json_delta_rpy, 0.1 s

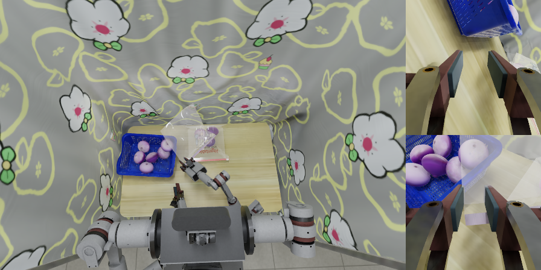R 350 97 167, 54 50 -67, 63 -78 -7, 23. L 213 147 61, 90 22 -38, 44 -44 78, 30. Camera 63 -7 1347, 35 -1 -94, -3 -100 0

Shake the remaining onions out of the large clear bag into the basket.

{"right": {"position": {"x": 3.5, "y": -26.8, "z": -0.7}, "rotation": {"roll": -1.0, "pitch": 2.8, "yaw": -5.6}, "grip": 0.00}, "left": {"grip": 0.41}}
